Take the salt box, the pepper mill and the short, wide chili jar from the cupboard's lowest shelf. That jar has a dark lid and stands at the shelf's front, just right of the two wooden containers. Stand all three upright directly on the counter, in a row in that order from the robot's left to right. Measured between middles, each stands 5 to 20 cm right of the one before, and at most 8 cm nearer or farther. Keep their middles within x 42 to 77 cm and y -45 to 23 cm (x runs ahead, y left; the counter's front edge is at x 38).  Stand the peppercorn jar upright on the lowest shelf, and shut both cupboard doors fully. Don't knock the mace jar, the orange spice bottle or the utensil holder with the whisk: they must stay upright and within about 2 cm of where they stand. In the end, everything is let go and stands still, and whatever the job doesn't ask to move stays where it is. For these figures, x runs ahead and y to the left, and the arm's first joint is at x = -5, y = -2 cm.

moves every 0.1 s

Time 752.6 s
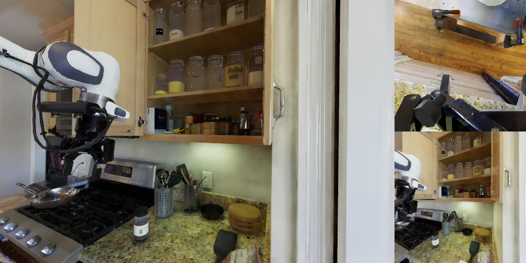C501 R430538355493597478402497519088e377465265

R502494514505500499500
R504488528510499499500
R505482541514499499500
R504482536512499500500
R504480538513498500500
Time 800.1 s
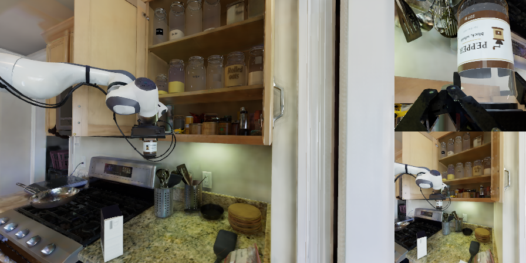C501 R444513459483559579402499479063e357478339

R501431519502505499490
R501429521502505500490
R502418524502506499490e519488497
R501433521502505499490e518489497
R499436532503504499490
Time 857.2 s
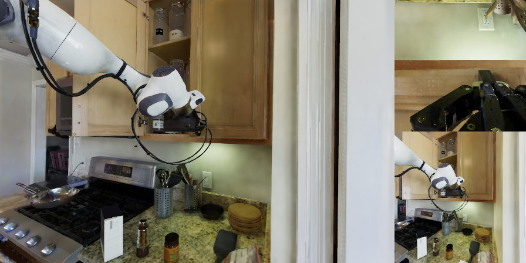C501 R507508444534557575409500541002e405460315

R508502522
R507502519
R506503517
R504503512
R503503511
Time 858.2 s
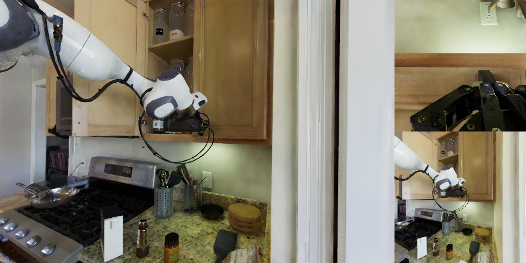C501 R510508451534557575409500542002e408463322

R501503508
R501503507
R501503507
R501503507
R501503507
R501503507
R501503507
R501503507
R488504500
R475504493
R462504485
R461504483
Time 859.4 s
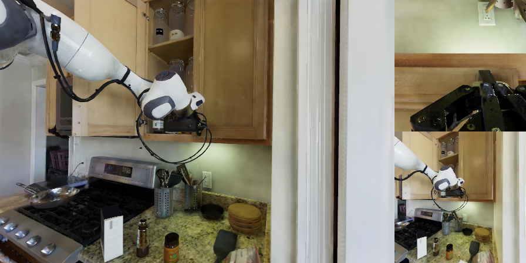C501 R507508451535557575409500542002e407462320

R453506479499501501498
R449507477
R444509477
R451509479
R451510479499501501498
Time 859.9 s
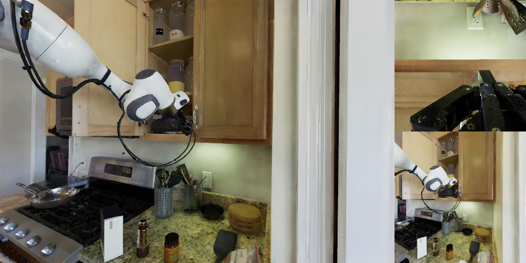C501 R493508448536557574410500543002e401459312

R450510478
R447511478499502501498
R455511479
R456510478
R456510477498502500498
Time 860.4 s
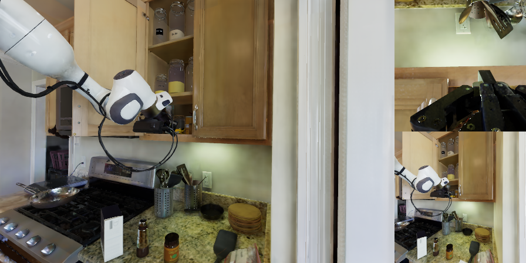C501 R475509446536557574410499544002e395458304

R452510476498503499498
R460510478498503499498
R459511477498503499498
R459511476498503499498
R456511476498503499498
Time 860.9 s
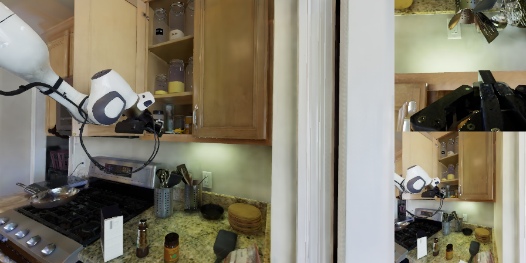C501 R459510443537557573411499546002e385458298

R463510477498503499498
R463510476498503499498
R463510476498503499498
R459511475498504499498
R466511477498504498498
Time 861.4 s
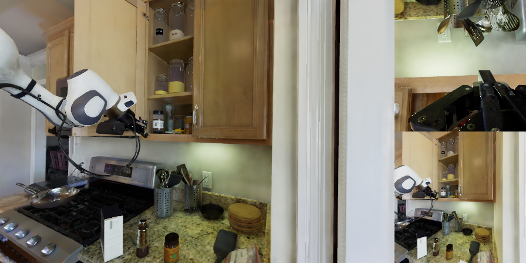C501 R443511441538556574412498547002e375460292

R465511476497504498498
R465512475497505498498
R462512474496505499498
R470512475496505499498e465516476
R470511475496505499498
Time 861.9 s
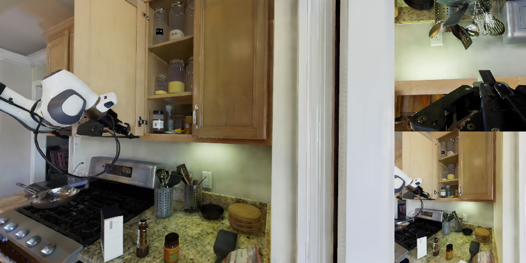C501 R427512438539556573412498548002e364463286

R468511475496505499498
R462513476496505499498
R468512477497505498498
R467512476497505498498
R467512476497505498498
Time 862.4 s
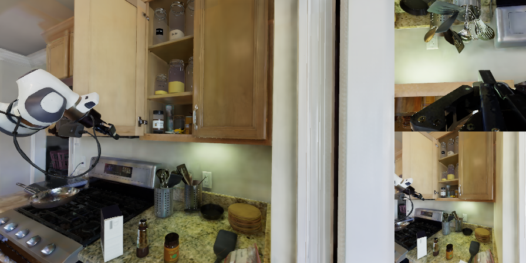C501 R414513435540556573413498550002e356468281

R463512476497506499498
R471511478497505499498
R470510478497505499498
R469511478497506499498
R464512478497506499498
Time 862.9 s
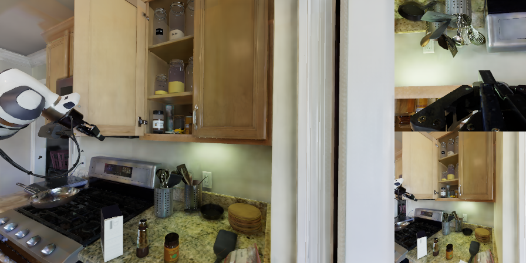C501 R397515432542556571414499552002e348475273

R471510480498505499498
R470508481498505499498
R468508481498506500498
R464509482498506500498
R470507484498505500498
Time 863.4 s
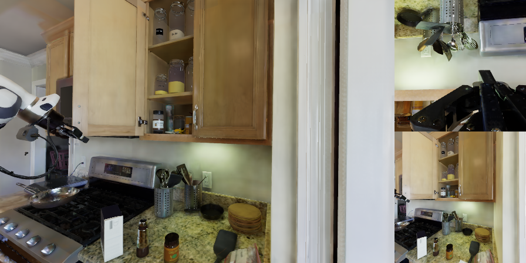C501 R383516428544556570416499554002e343481267

R469506485498505499498
R468507485498506499498
R463508485498506500498
R470507486498505500498
R469503491498505500498
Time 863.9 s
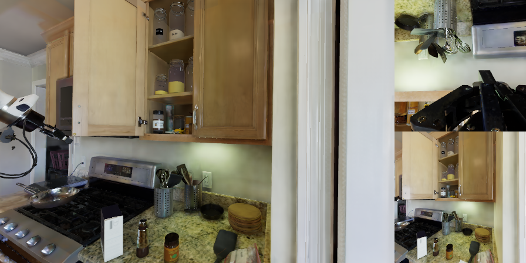C501 R367517425545556569417499555002e339488263

R468500496498505500498
R463499500497506500498
R474500501497505499498
R481489521498505499498
R487479539498505499498
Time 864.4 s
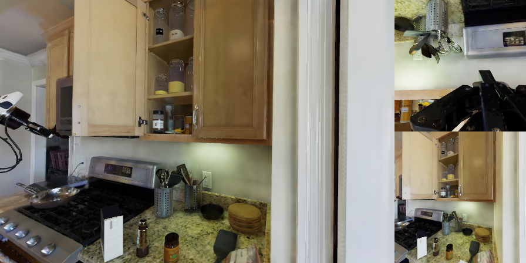C501 R353514427546556569417498556002e336490265

R506478545497505499498
R523484545496504500498
R533491537495503500498
R539498515495501500498
R539502497496499500498
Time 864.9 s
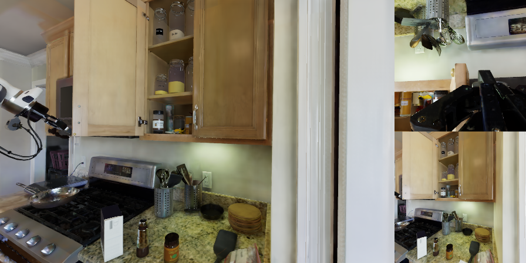C501 R360507439549556567420498560002e334486277

R539503482496498499498
R542506473497498499498
R545508468497498498498
R547510467498498498498
R537509474498498497498
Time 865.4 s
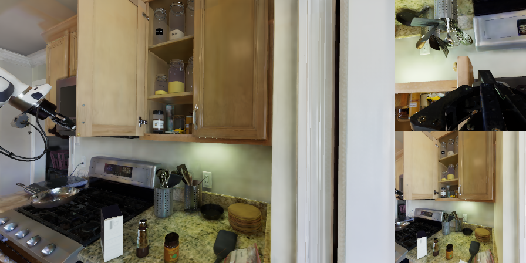C501 R373506432546558567419497558002e339483271

R539508475498498497498
R542507475498498496498
R549506472499498496498
R542506476499499497498
R544507477499499497498
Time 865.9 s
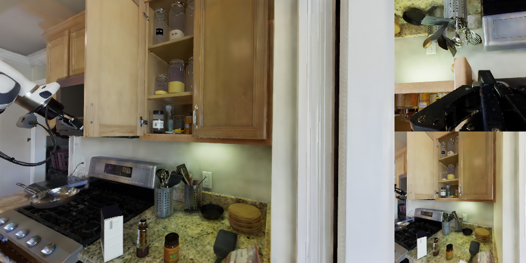C501 R385507426545558568418497557002e343482266

R546506480499498497498
R551506480498498497498
R543507483498498497498
R544508487498498497498
R545509492498497498498
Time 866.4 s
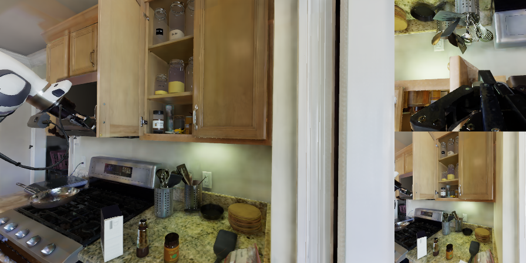C501 R401506421545557569417498556002e347480264

R550509495498497498498
R542510496497497499498
R543510500497496499498
R543510504497496499498
R547510506498496499498
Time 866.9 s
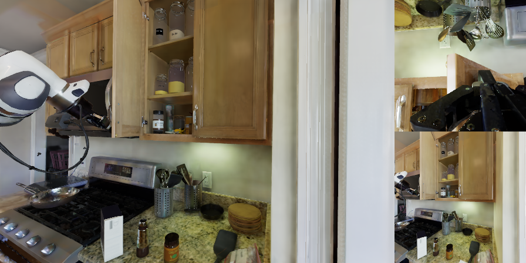C501 R416506421544556570416498554002e351475267

R539511506497496499498
R540511509497497499498
R541509512497496499498
R544506516498496498498
R538505515498497499498
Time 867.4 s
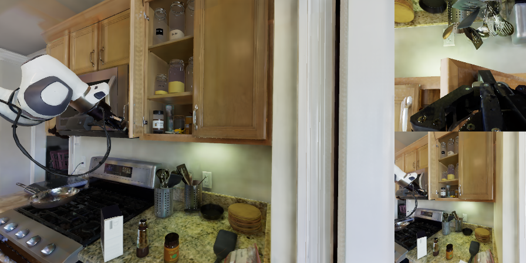C501 R432507424542556571414498552002e361467274

R539505519497497499498
R540505523497496499498
R543504526498496498498
R537504523498496499498
R537505527498496499498
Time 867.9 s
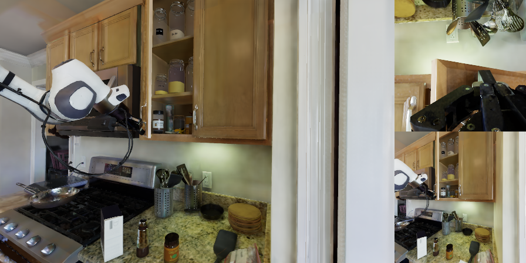C501 R446507431540556572413498550002e371461284

R536505530498496499498
R537504534498496499498
R531505530498496499498
R531505533498496499498
R531505536498495499498
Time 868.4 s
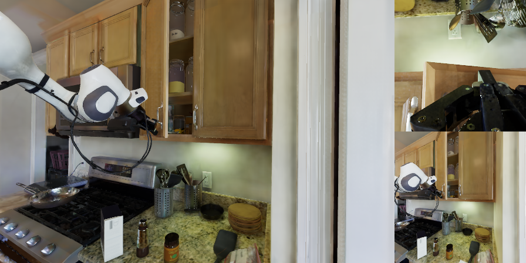C501 R458507440539557573412498548002e382458294

R533504539498495499498
R527504533498496499498
R528504536498496499498
R527504538499496499498
R527503538499496499498
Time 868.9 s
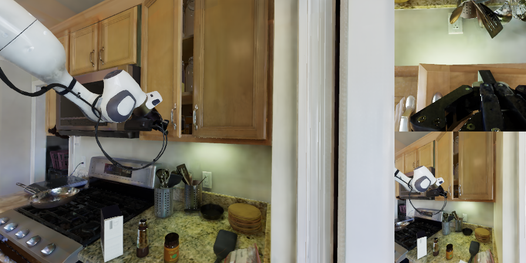C501 R468507451537557573411499546002e392458305

R521504531499496499498
R518504528499496499498
R515504525498497500498
R513503522498497500498
R510503519498497500498
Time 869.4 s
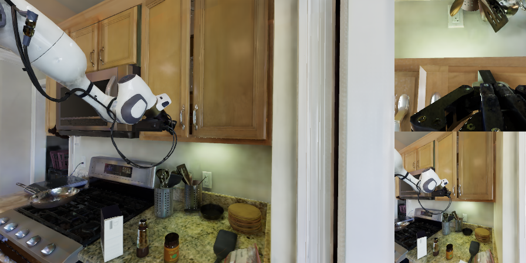C501 R474507460536556574410499544002e399459313

R508504515498497500498
R506505513497497500498
R505505511497498501498
R504505511497498501498
R503506508497498501498
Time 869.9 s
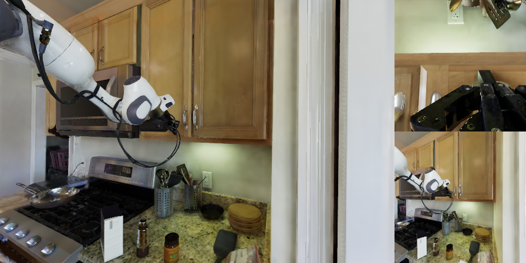C501 R476507464536555575410499543002e402460317

R503506508497498501498
R503506508497498500498
R502506507497498500498
R501506505496498500498
R500506503496498500498
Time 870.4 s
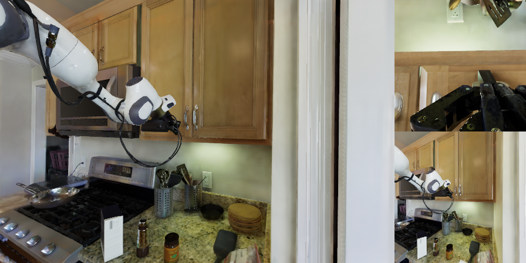C501 R478507466536555575410499543002e403461319

R500506503496498500498
R500506503497498500498
R500506503497498500498
R500506503497498500498
R500506503497498500498
R500506503497498500498
R494504489497498500540
R488502476497498500540
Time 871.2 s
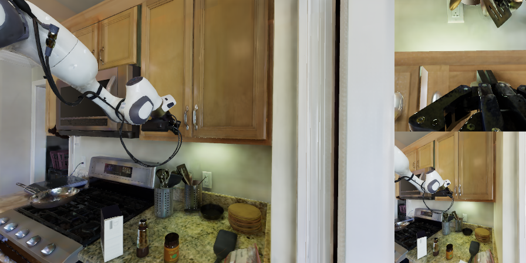C501 R478507466536555575410499543010e402461318

R483501466497498500540
R478502459497498500540
R477503457497498500540
R478504460496498500540
R481506464496498500540
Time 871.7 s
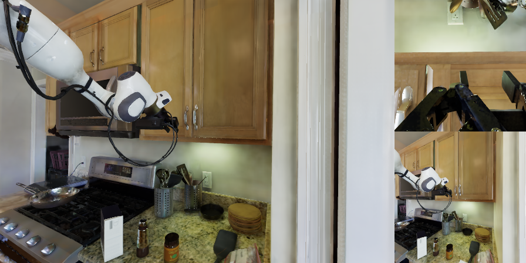C501 R474505458535555576410499543048e397459312

R484507468496499501540
R486509472497499501531
R487509475497498501523
R488509477497498501514
R489508478497498501505
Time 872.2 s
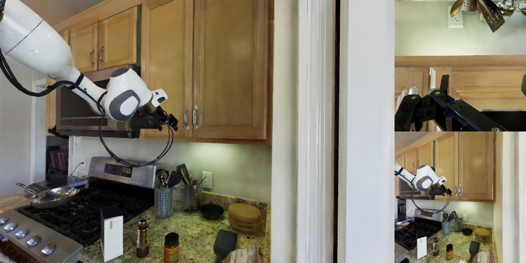C501 R471504452536555575410499543088e393458306

R489507479497498501500
R490507481497498501500
R491508484497498501500
R492508486496498501500
R493509488496498501500
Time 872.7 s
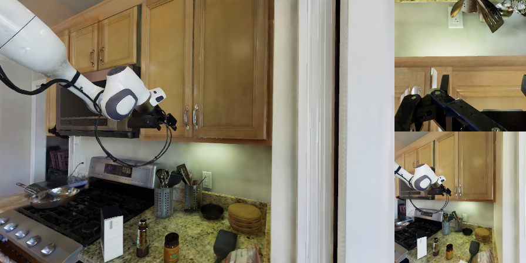C501 R470504449536555576410499543088e392458304

R493509489496498501500
R493509489496498501500
R494507490497499500500
R496504492
R498502495
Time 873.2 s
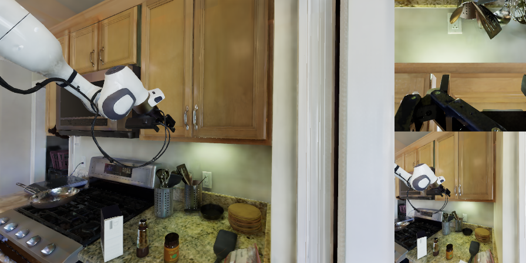C501 R468506447534558574409500542088e391457302

R500501498
hold
R502500501
R502500502
R502500502
R501500502
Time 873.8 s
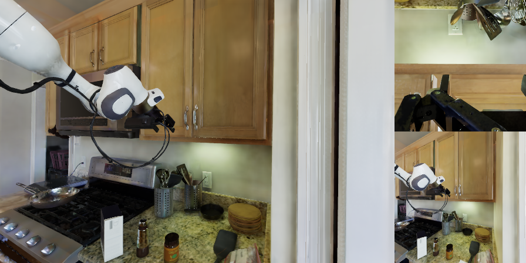C501 R468506446534558574409501542088e390457301

R501500502
R500500503
R501500502
R501499502
R501499502
R501499502
R501499502
R501499502
R501499502
R501499502
R501499502
R501499502
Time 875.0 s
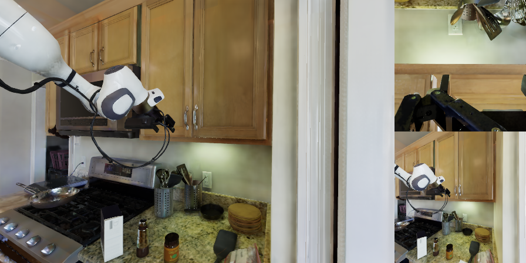C501 R468506446534558574409501542088e390457301

hold
hold
hold
hold
hold
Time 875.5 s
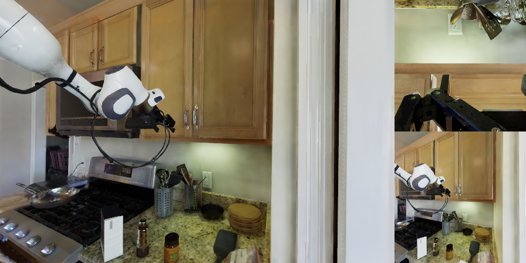C501 R468506446534558574409501542088e390457302

hold
hold
hold
hold
hold
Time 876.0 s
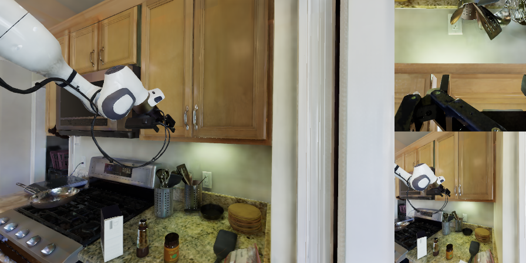C501 R468506446534558574409501542088e390457302

done
